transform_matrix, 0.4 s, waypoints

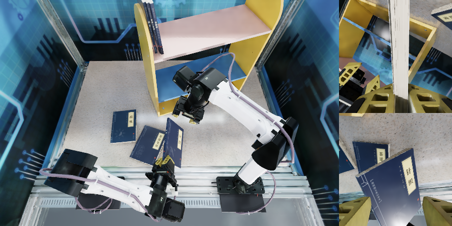R 224 -54 224, 2 23 -97, -31 -92 -23, 51. L 80 16 164, 93 -24 -27, 9 87 -48, 9. Camera -114 0 849, 50 0 -86, 0 -100 -1
right matrix: 0.950 -0.310 0.022 0.224 -0.307 -0.922 0.235 -0.054 -0.053 -0.230 -0.972 0.224; gripper: 0.051
left matrix: -0.351 0.088 0.932 0.080 -0.425 0.872 -0.242 0.016 -0.834 -0.482 -0.269 0.164; gripper: 0.009

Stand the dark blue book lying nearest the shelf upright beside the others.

right matrix: 0.945 -0.321 0.062 0.232 -0.326 -0.913 0.245 -0.053 -0.022 -0.251 -0.968 0.226; gripper: 0.050
left matrix: -0.333 0.101 0.938 0.079 -0.429 0.870 -0.245 0.015 -0.840 -0.483 -0.246 0.166; gripper: 0.000
